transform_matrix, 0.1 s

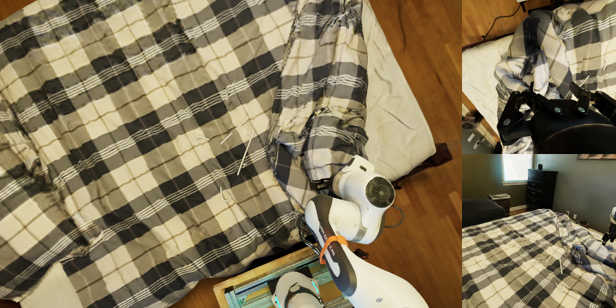R 358 -245 226, 2 1 -100, 19 98 1, 85. Camera 536 47 1192, 4 -2 -100, -38 -93 0
matrix: -0.981 0.192 0.020 0.358 0.192 0.981 0.008 -0.245 -0.018 0.012 -1.000 0.226; gripper: 0.085

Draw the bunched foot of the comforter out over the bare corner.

matrix: -0.978 0.210 -0.002 0.325 0.210 0.978 0.000 -0.272 0.002 -0.001 -1.000 0.194
